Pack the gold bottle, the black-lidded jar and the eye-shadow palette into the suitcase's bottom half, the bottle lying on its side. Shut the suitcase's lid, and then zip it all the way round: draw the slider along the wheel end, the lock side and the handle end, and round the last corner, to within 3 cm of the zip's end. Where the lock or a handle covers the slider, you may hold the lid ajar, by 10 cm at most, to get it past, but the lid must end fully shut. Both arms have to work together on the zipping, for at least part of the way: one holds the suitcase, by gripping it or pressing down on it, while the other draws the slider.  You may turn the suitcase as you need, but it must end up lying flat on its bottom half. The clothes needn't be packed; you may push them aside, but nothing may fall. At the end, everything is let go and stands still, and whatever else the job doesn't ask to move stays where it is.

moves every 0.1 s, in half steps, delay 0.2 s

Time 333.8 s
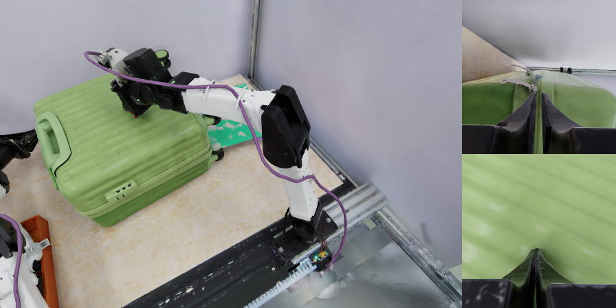C553 R424621386418540541545500589000 L339654393517507598500400507005

R511532493494500487500 L522510522
R511532493494500487500 L528510523498504499500
R511532493494500487500 L530510524
R511532493494500487500 L528510523
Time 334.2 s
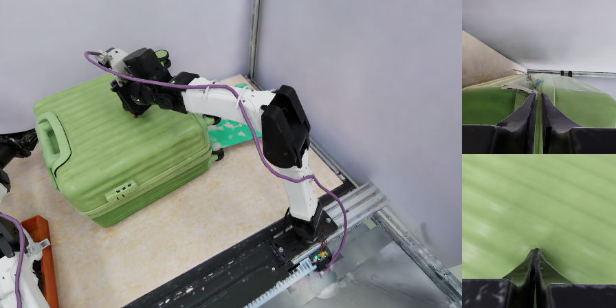C553 R424621386418540541545500589000 L339654394516507598500400507005

R510532494494500487500 L525512521498504499500
R511530493495500488500 L522514517
R511532493494500487500 L521514516
R510532494493500489500 L520514514
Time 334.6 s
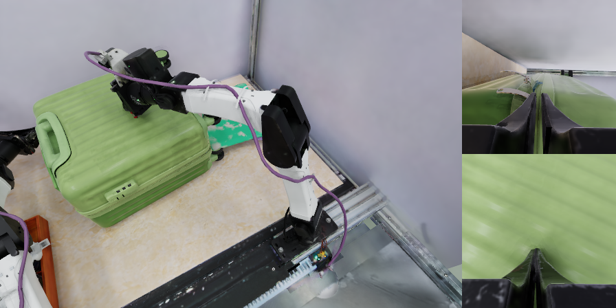C553 R424621386418540541545500589000 L341654397517506598500400507005

R510532494493500489500 L518512513
R511532493494500487500 L519512511
R511532493494500487500 L519514511
R510532494494500487500 L517514510
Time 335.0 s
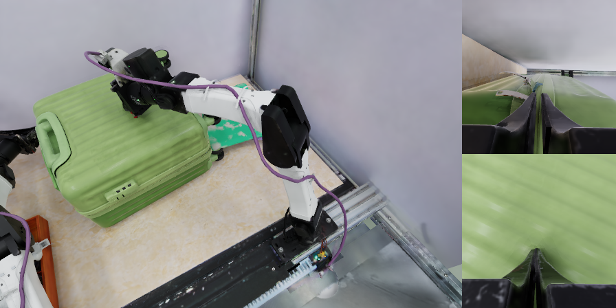C553 R424621386418540541545500589000 L341654397517507598500400507005

R511532493494500487500 L514514508
R511532493494500487500 L514514508
R511532493494500487500 L512514507
R510532494495500488500 L515514506
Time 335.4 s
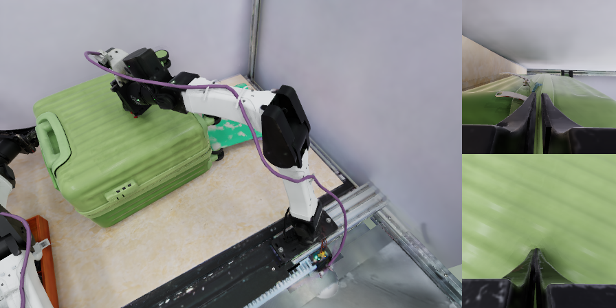C553 R424621386418540541545500589000 L341654398517506598501400506005

R511532493494500487500 L513514505
R510532494494500487500 L513516505
R511532493493500489500 L513516505
R511532493493500489500 L513514505
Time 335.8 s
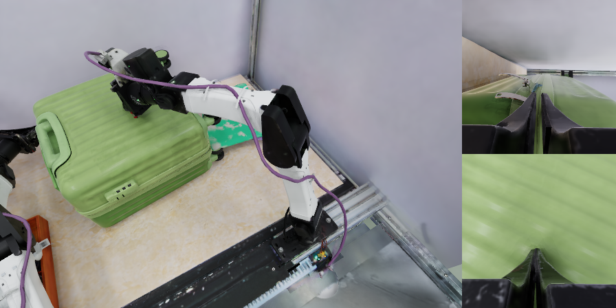C553 R424621386418540541545500589000 L341654398517506598501400506005

R511532493494500487500 L513514505
R511532493494500487500 L511514504
R511532493494500487500 L511514504
R511532493494500487500 L511514504
R511532493494500487500 L511514504
R511532493495500488500 L511514501
R511532493494500487500 L509512500
R510532494494500487500 L509514500
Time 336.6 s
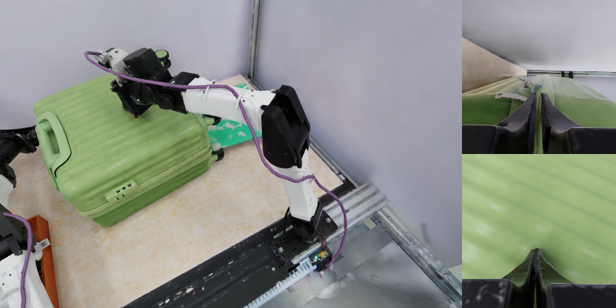C553 R424621386418540541545500589000 L341654398516506598501400506004

R510532494493500489500 L509512500
R511530493493500489500 L507512499
R511532493494500487500 L507512499
R511532493495500488500 L507512499
R511532493495500488500 L505510498
R510532494494500487500 L502508497
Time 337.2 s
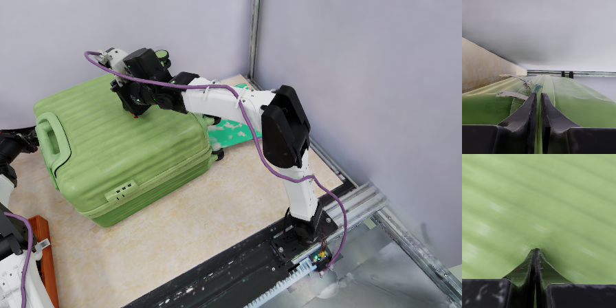C553 R424621386418540541545500589000 L342654399517506598501400506004

R510532494493500489500 L500506496
R510532494493500489500 L487488495
R511532493493500489500 L470464492508494507500
R511532493495500488500 L470448492511494509500
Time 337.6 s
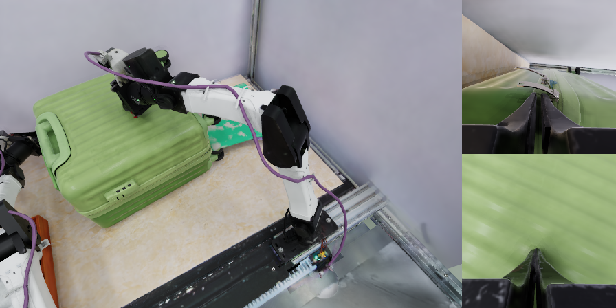C553 R425621386418540541545500589000 L347661400521511597496401512004

R510532494495500488500 L500500500500500500500
R510532494495500488500 L500500500
R510532494493500489500
R511532493493500489500 L497500498
R511532493493500489500 L497500498
R511532493494500487500 L497498498
R510532494495500488500 L497500498
R511532493495500488500 L497500498
R511530493495500488500 L497498498
R511518493493500489500 L487500495
R514504492493500489500 L478498490
R519470490493500489500 L466492474
R525438489494500490500 L459488458
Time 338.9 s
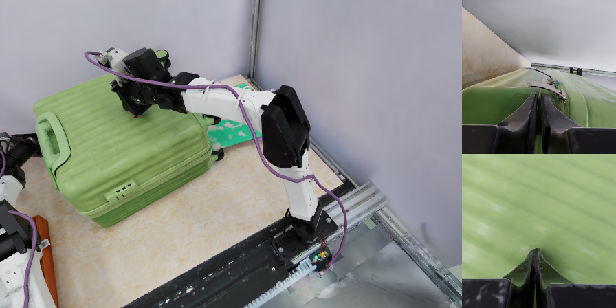C553 R425621386418540541545500589000 L347662400521512597496401513004

R552410477496500491514 L452472431
R575382469500500500512 L445454411501494503500
R595366462504500509525 L447396391505488516512
R614348457509500517514 L448334385512484535512
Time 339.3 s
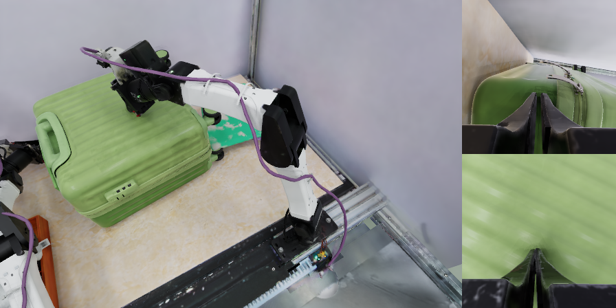C553 R429621384424552538545500589007 L344670393524516596490402519004

R596342465514500524515 L455306389515482546520
R563334474520498534505 L458312396515482550512
R520338489523496541500 L467362421510484543512
R498360496523496541500 L474418441506484531500
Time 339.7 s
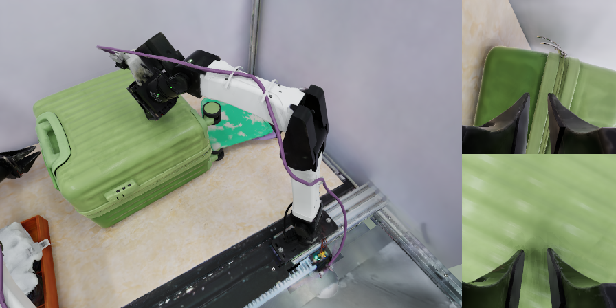C553 R446619378432564536547501588028 L338658376517521596493403522022

R486374501522496538500 L482466467500488516500
R482374504523496541500 L489490482498490508500
R479368504525496542500 L489486491499490506500
R478366506524496543500 L486478492501490507500
